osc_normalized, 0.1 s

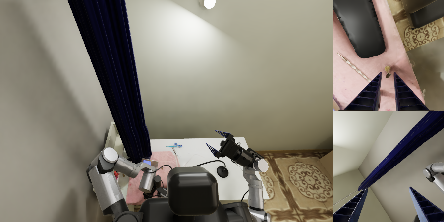R 383 -205 437, 44 81 38, -55 58 -60, 84. L 239 151 32, 1 -2 -100, -90 43 -1, 26. Camera -96 56 1184, 68 -2 -73, -5 -100 -1

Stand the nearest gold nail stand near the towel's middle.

[0.000, 0.000, 0.000, 0.000, 0.000, 0.000, -0.64, 0.005, -0.001, -0.010, 0.000, 0.000, 0.000, 0.49]
